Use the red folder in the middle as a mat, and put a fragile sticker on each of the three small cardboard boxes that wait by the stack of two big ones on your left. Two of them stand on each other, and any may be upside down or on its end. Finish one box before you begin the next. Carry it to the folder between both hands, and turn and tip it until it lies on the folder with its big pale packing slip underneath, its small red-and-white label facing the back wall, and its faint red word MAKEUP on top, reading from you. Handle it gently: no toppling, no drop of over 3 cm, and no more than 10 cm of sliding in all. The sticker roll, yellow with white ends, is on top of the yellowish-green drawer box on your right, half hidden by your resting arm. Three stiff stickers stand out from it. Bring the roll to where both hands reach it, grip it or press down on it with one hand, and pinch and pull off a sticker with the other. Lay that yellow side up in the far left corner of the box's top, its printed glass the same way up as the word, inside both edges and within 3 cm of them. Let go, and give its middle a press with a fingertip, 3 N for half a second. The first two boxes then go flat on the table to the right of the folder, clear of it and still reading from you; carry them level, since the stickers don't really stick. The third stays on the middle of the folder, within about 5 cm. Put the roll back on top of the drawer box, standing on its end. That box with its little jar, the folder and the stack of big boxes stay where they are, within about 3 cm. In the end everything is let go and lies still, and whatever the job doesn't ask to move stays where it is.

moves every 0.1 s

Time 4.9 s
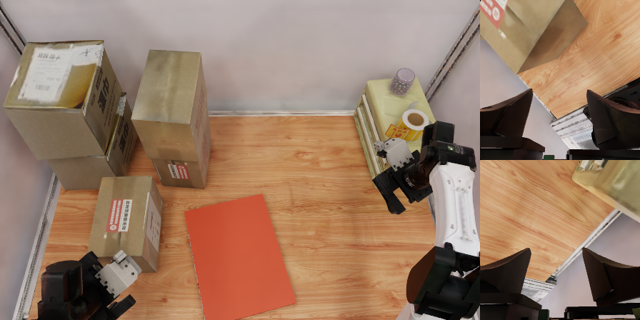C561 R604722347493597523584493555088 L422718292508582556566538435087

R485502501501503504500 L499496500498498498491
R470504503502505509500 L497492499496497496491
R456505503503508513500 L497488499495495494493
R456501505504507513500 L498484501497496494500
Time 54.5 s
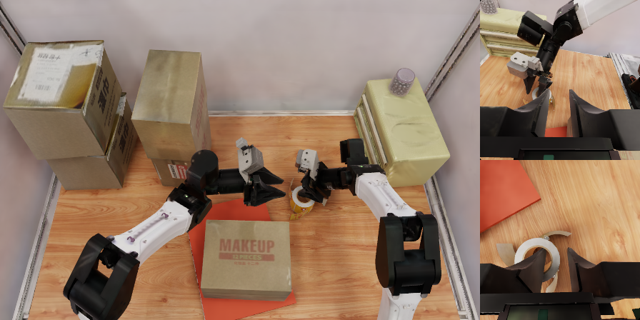C561 R543746367425561524527495596037 L526701347599504511511486402030

R505508497496501497500
R505507497497501497500
R506507498497501497500
R505507498497501497500
R505506498497501497500
R505506498497501497500
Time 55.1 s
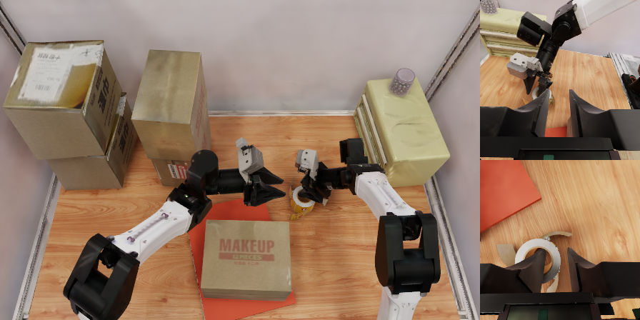C561 R543746367425561524527496596037 L526701347599504511511486402030

R505506498498501498500
R505505498498501498500
R504505498
R504505498
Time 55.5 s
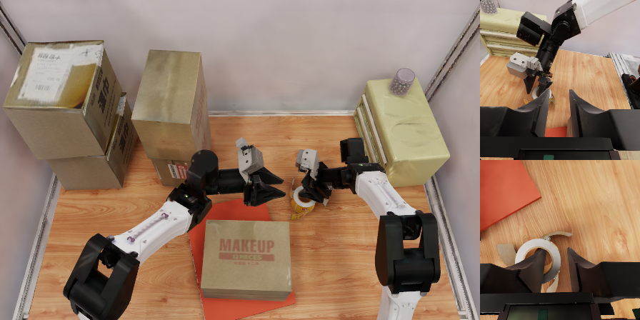C561 R544747367425562523527497596037 L526701347599504511511486402030

R503505498
R502505498
R505506497497502492500
R507507496495503487500
R505506498496502486500
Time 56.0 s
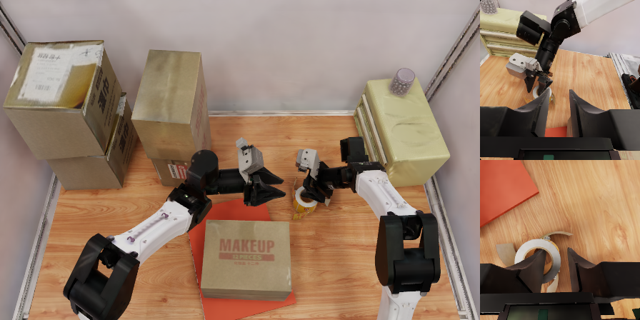C561 R546747367429567524529497596037 L526701347599504511511486402030

R500504499497501488500
R496504499499500494500
R493504500
R492503499
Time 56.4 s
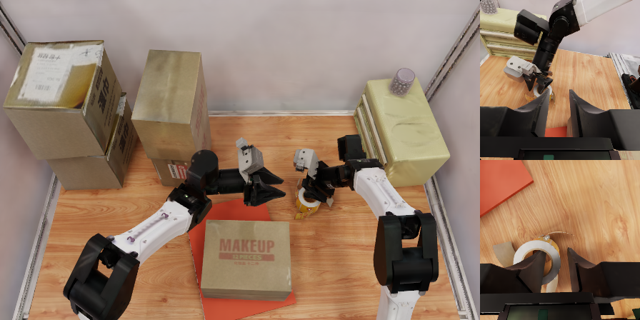C561 R547748367435572524530496595037 L526701347599504511511486402030

R492503499
R492503499500498500462
R492503499500498500462
R492502500501498500475
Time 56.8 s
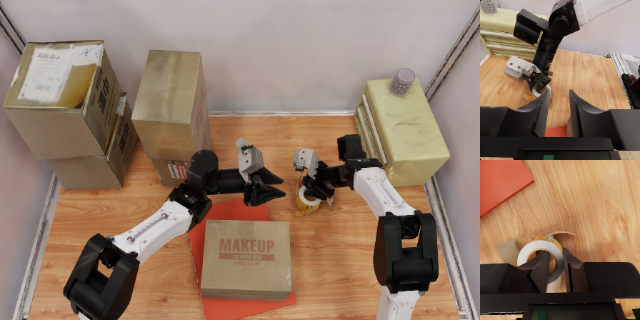C561 R547748367435573523531497595023 L526701347599504511511486402030

R492503500501498501478
R492503500501498501478
R492503500501498501478
R492503499
R492504498500498501490
R492499496499498501490
R492494494498498501490 L500499499501501500500
R493483491497498500490 L500500496502504499500
R493472489496499500490 L500500493504506499500
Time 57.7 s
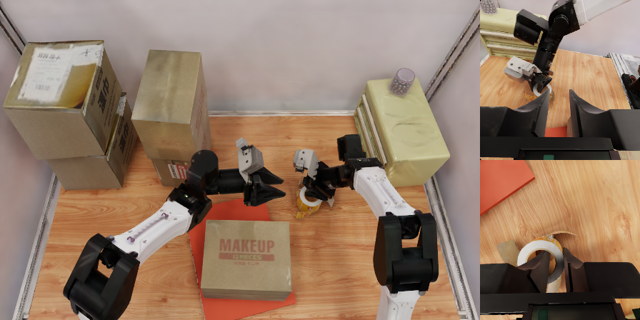C561 R548748365437575521530499595023 L527701347599504510511486402030

R492457487495499501490 L500500492505507499500
R490443488497498502490 L500502492506508499500
R488434490500498502490 L500502492506508499500
R487428489502498503490 L500503493506508499500
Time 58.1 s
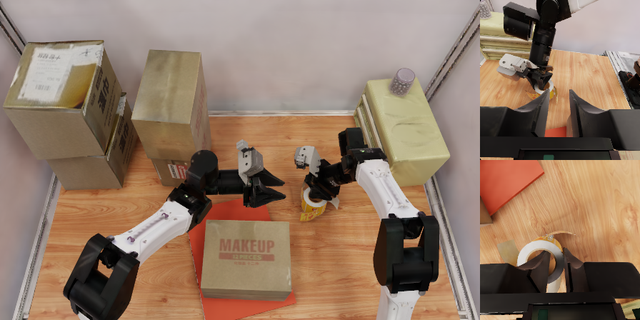C561 R550742362441579514531506595023 L527700345600503505506489401030

R487424485502498503490 L500505493506507499500
R486418484503497503490 L500506494506507499500
R485429488505497504490 L500506496505506499500
R484440489505497504490 L500507497504505499500
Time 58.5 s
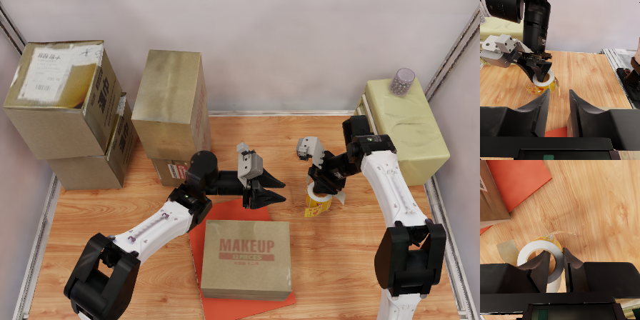C561 R551730360443581512531508595023 L527700344600501501501492400030

R484442486504498504490 L500507497504505500500
R485435487504498503490 L500507496504506500500
R484427488506498504490 L500507495505506500500
R484432489506498504490 L500507496504506500500
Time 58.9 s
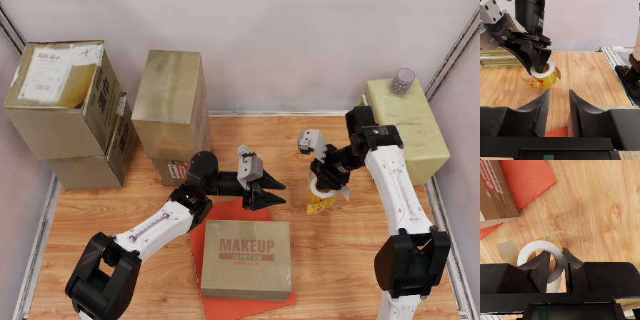C561 R551718359444582512531507595023 L527701342600501498498494400030

R484442490505498505490 L500507497504505499500
R485451492505498505490 L500506498503504499500
R484456496506498505490 L500506498503504499500
R484465498506498505490 L500506498502504500500
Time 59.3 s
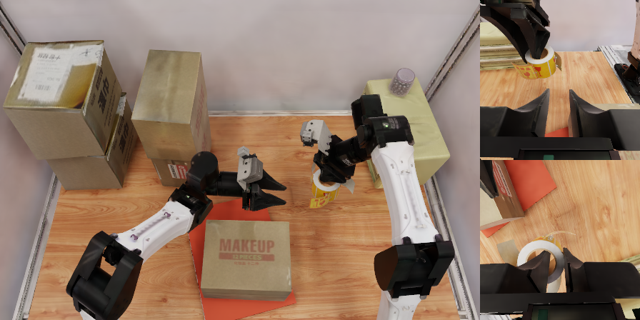C561 R551707358445582515531503595023 L527701342600500495495496400030

R484472499505497505490 L499507499502503500500
R483475499505497505490 L499507499502503500500
R483474501506497505490 L500507500502503500500
R483473501506497506490 L500507499502503500500
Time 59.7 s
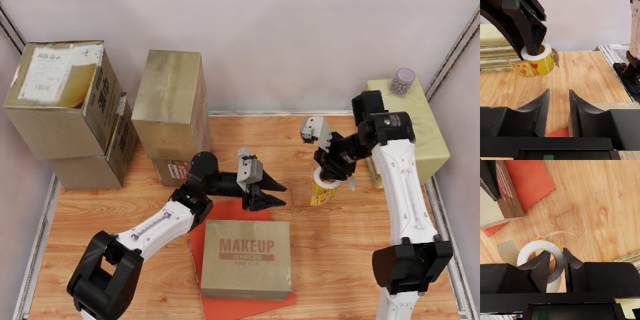C561 R550705358445582516531502595023 L527702341600500493493497400030

R483472501507497506490 L500507499
R483474501507498506490 L500503500
R484477499506498506490
R484478499505498506490
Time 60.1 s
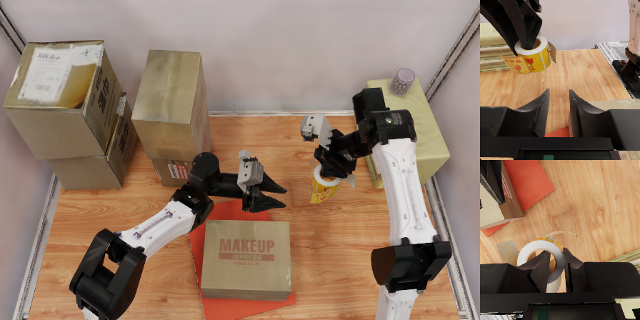C561 R550703359445582517530501595023 L528703341600500491491498400030

R484478499505498506490
R484479499505498506490
R484481499505498506490
R484481499505498506490
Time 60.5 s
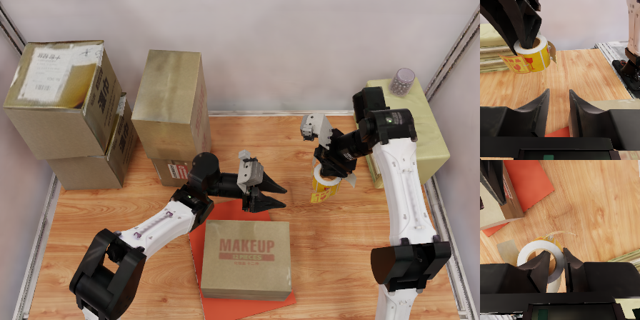C561 R550702359445582517530501595023 L528703341600500491491499400030

R485482499505498506490
R487482500505498505490
R490485500504499505490
R494486500504500504490
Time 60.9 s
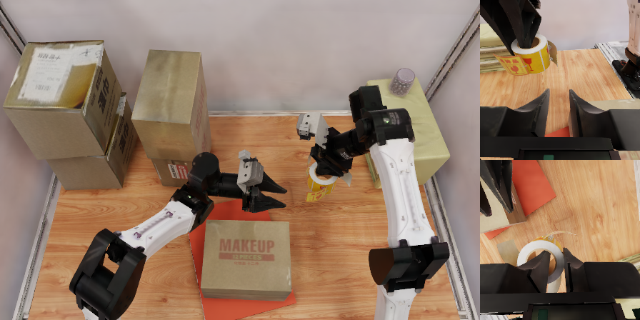C561 R547700359442580517528500596023 L528703341600500491491499400030

R497491500503500503490
R499493499
R501496499
R502500499
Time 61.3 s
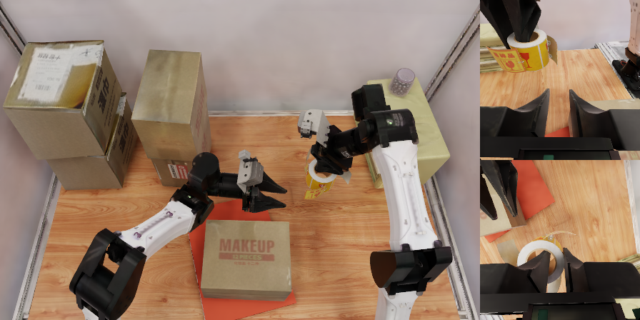C561 R546697359440577520528497596023 L528703341600500491491499400030

R502505499
R502507500
R502506500
R502501501
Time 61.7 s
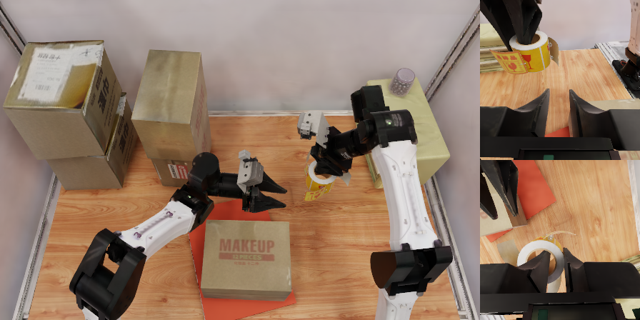C561 R546698359440578519528499596023 L528703341600500491491499400030

R502500501
hold
L513496501499496498500
L523493502498493497500
L530490503497491496500
L530488503497491495500
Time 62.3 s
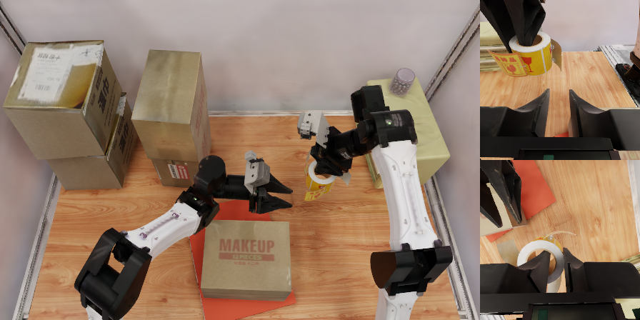C561 R546698359440578519528499596023 L533704341600500495495496400030

L525487502499494496500
L519489503500496497500
L516491502501498498500
L511493501
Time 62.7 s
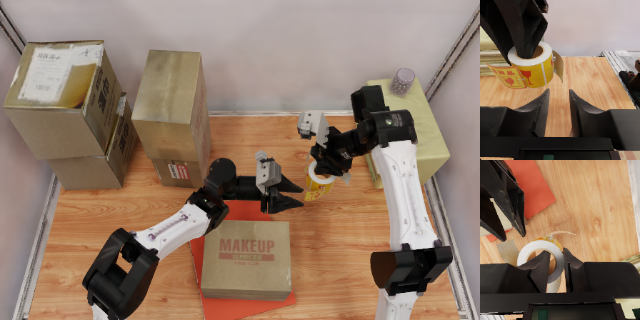C561 R546698359440578519528499596023 L538702341600498498498496400030

L511495499
L511495498
L512494499500500499500
L513494498
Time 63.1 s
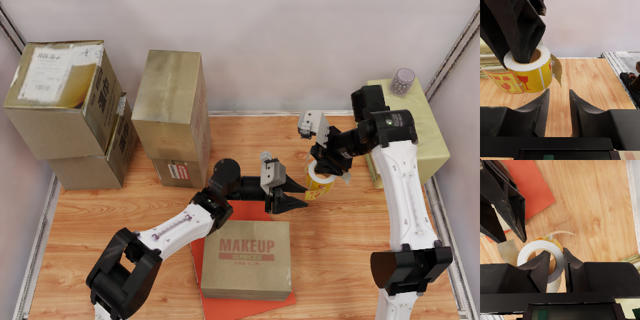C561 R546697359440578519528498596023 L540702341600497498497497400030

L512494498
L509496499
L506496499
L505497500
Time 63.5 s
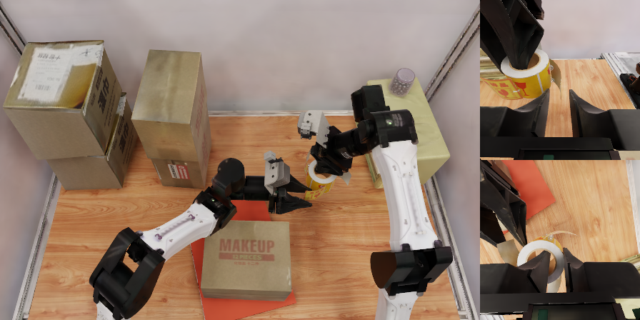C561 R546697359440578519528498596023 L542702341600497497497497400030

L504497500
L504497500
L504496499
L503497499
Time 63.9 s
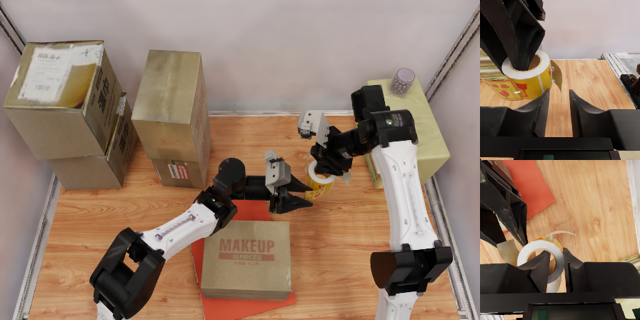C561 R546697359440578519528498596023 L543701341600497497497497400030

L502498499
hold
hold
L500499500501500500477
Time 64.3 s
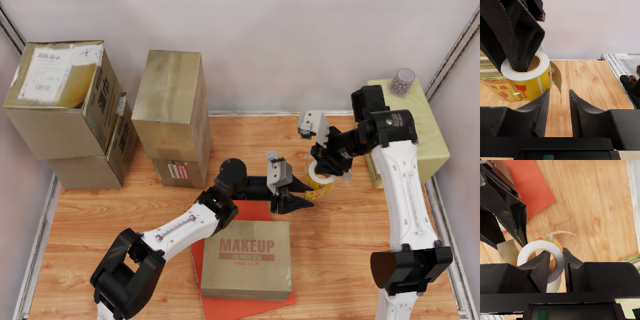C561 R546698359440578519528498596023 L543701341600497498498496400027

L500499500501501500477
L500499500501501500484
hold
hold
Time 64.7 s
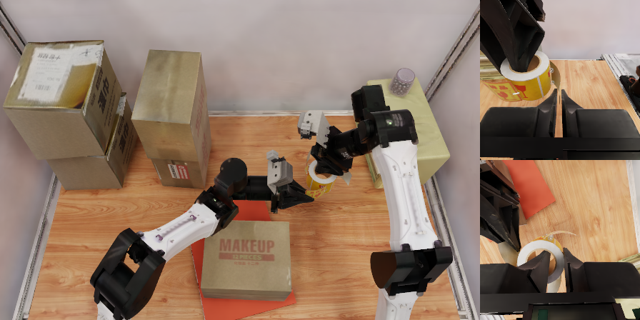C561 R546697359440578519528498596023 L543701341600497498498496400005

hold
hold
L499500500501500500495
L499500500501500500495
hold
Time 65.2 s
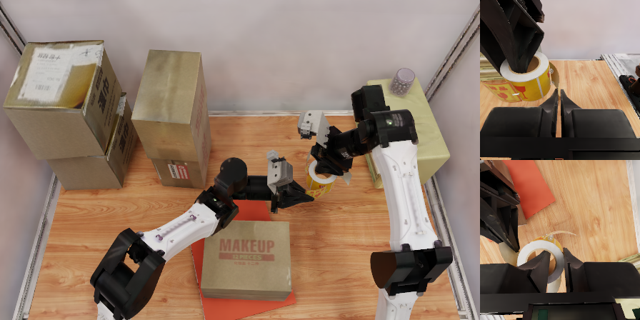C561 R546697359440578519528498596023 L543701340600497497497496400002

L499500499
L495499498
L491499496501501499499
L484499493
L479499490
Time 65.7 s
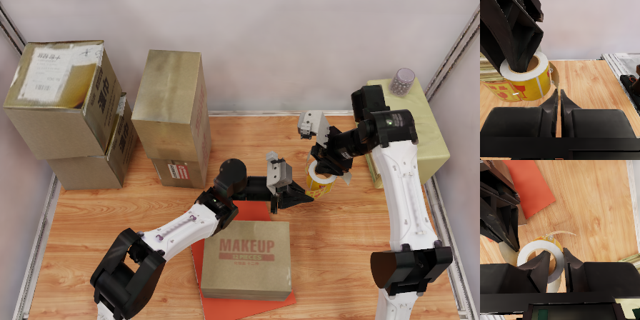C561 R546698359441578519528498596023 L543702340600497497497497400002

L479498491
L478494492
L479488494
L480486493
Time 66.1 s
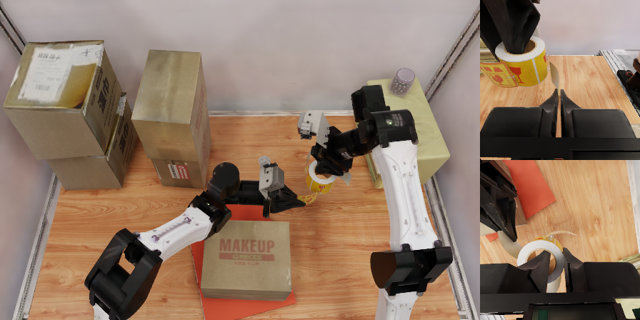C561 R546698358441578519528498596023 L538705339600499497497495400002

L481485492
L483485492502500498499
L483487492
L483488492
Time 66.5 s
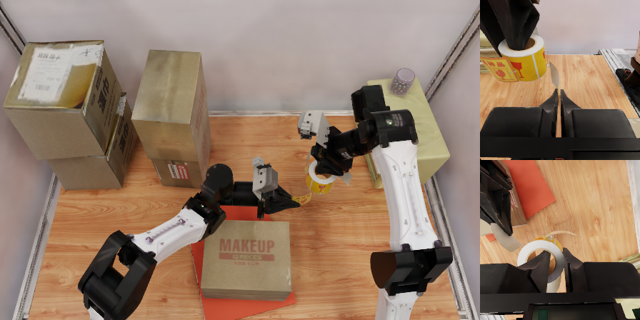C561 R546698358441578519528498596023 L535704338600498497497495400002

L485488493
L488488493
L490488494
L492488493
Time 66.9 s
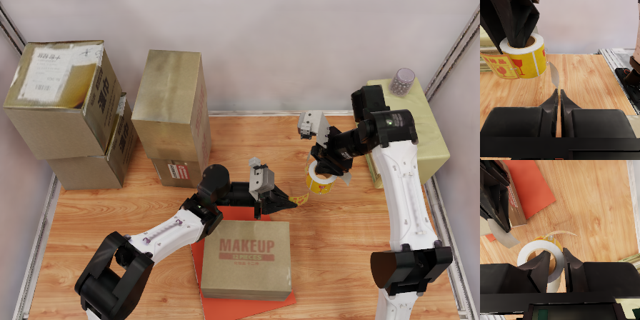C561 R546698358441578519528498596023 L534704338600498497497496400002

L492489494
L492488494
L493488495
L496491497
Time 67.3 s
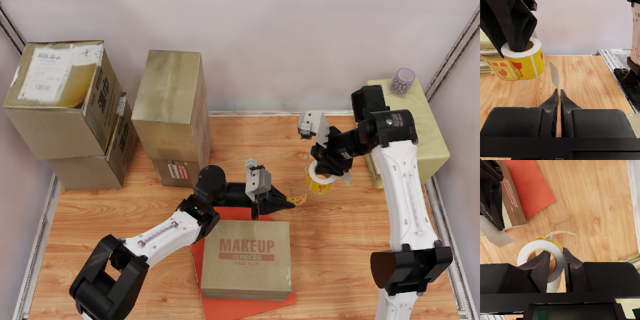C561 R546698358441578519528498596023 L532701337600497497497498400002

L498498499
L500504500
L500507500497499502499
L501505501
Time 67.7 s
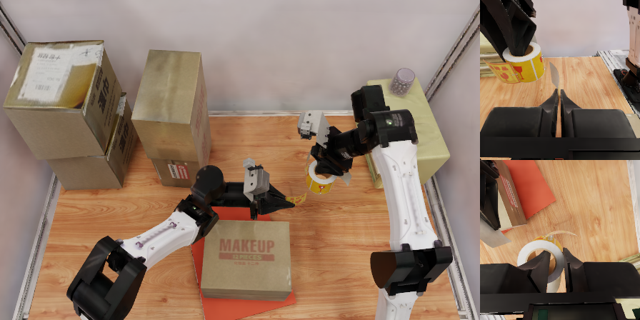C561 R546698359441578519528498596023 L532700336600496497497499400002

L501505501
L501504501
L501504500
L501503501
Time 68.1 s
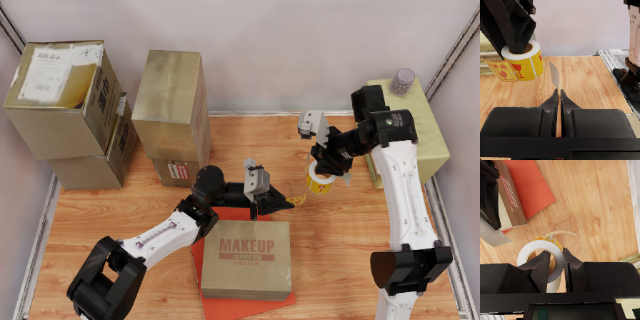C561 R546698359441578519528498596023 L532701336600497497497497400002

hold
hold
hold
hold
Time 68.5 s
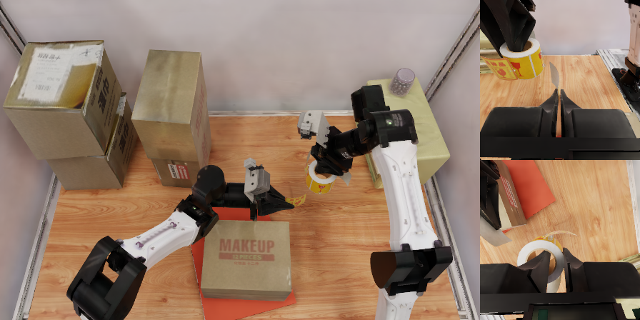C561 R546698359441578519528498596023 L532701336600498497497496400002

hold
R512497508500508500490 L494503497493499502499
R525493515501516500490 L487507493486497505499
R525493515501516500490 L486508492486497505499
R535490517502522500490 L481505491482496506499
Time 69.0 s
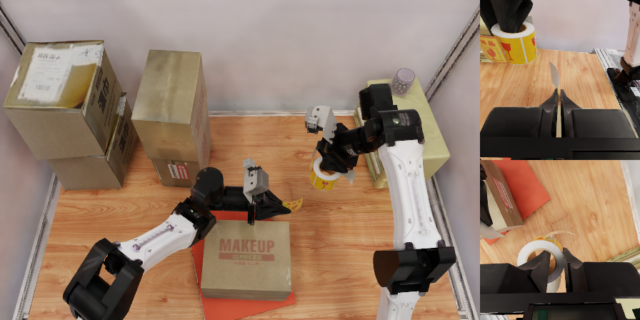C561 R550697361441577524537499593023 L530704334600502499499485401002

R539488517503525499490 L479500492480495507499
R544486517503529499490 L476501491475494508499
R549480516504532498490 L475503490473494509499
R550472516507533498490 L475506489471494510499
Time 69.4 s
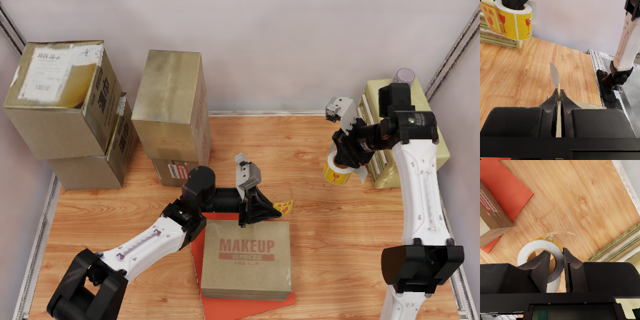C561 R562700367448578535559503581023 L523703332600508503506466406002

R549466515508533498490 L475509489470494511499
R548466514508533498490 L474511487470494511499
R549467515508533498490 L473511486470494511499
R550468515509534497490 L473510484471494510499
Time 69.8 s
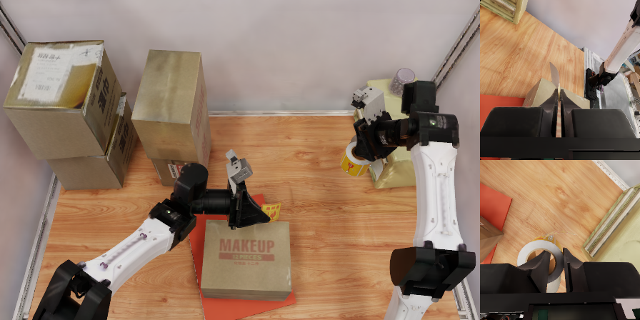C561 R575698371460578548579502561023 L517705329598519507517443419002

R551466516510534497490 L473509483471494510499
R552465516511535496490 L473509482472494509499
R552464515511535496490 L473509481472494509499
R553464515511535496490 L473510480472494508499
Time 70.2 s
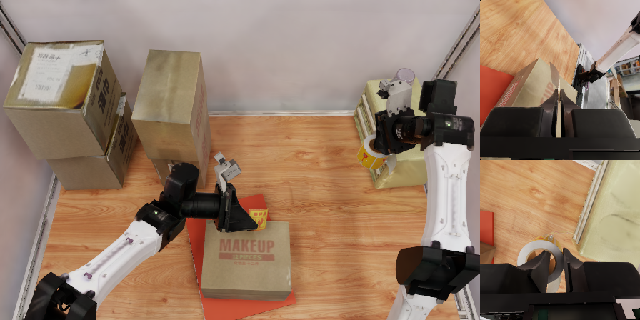C561 R587696375476578558593501536023 L509706325595529507527427438002

R554465516512535495490 L473510479472495508499
R555470517511536495490 L474511479472495508499
R556479517509536496490 L474510480472495508499
R556485517508536496490 L475510481472496508499
